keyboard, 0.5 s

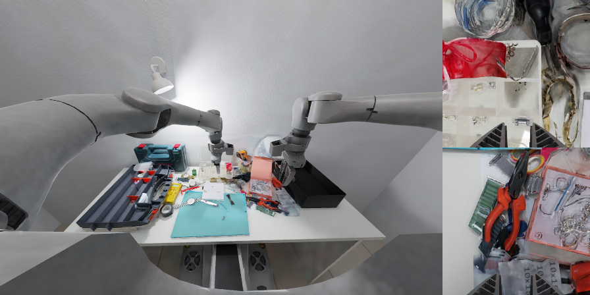R 294 430 426, 0 100 0, 4 0 100, 26. L -16 533 614, 5 99 15, 3 14 -99, 21. Base. Camera 585, 0 50 86, 100 0 0

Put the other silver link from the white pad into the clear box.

L> a15 r26 s27 k2 q14 l1 x1
